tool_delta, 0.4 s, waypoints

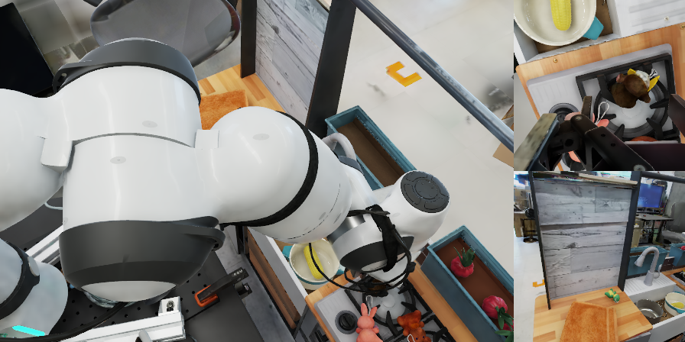R 253 855 289, 6 100 2, 96 -6 29, 74. Camera 1080, 0 85 52, 100 0 0

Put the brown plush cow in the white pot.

R495511507500501498499
